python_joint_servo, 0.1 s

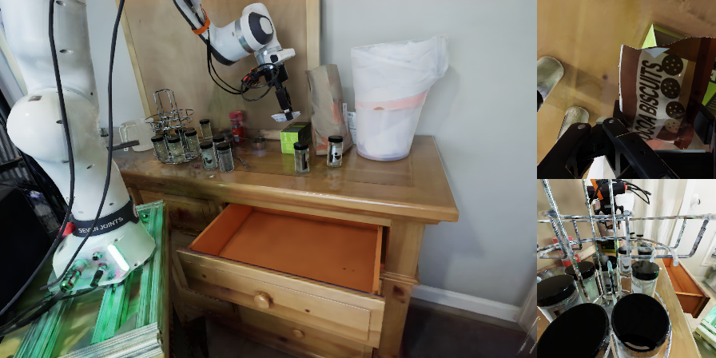R joints 7 14 23 -115 -30 129 74, 561 246 134, 21 -20 -96, 45 89 -9, 62. Camera 208 -588 357, 25 85 -45, 94 -33 -10
arm.servo_j([0.119, 0.249, 0.404, -2.004, -0.518, 2.246, 1.297])
arm.gripper.move(0.062)

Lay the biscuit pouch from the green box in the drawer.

arm.servo_j([0.033, -0.039, 0.390, -2.303, -0.378, 2.347, 1.181])
